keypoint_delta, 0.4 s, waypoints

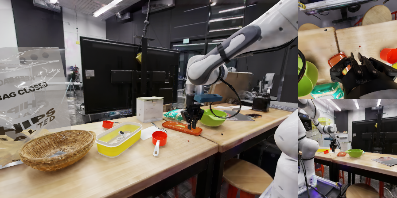R 227 256 666, 1 100 -1, -92 0 -40, 25. Camera 323, 1 18 98, 100 -3 0

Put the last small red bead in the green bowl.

R481525466504499505495499503
